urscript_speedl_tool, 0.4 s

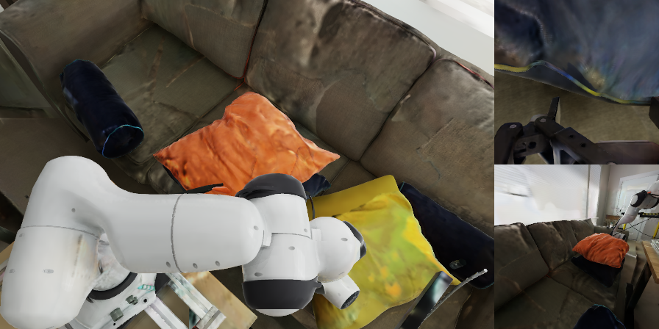R 99 1109 335, -50 46 73, 83 0 56, 87. Camera 1316, 0 89 45, 100 0 0

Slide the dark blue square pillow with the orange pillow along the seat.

speedl(in_tool([0.028, 0.004, 0.097, 0.01, -0.01, 0.00]), a=5)
rq_move(1)
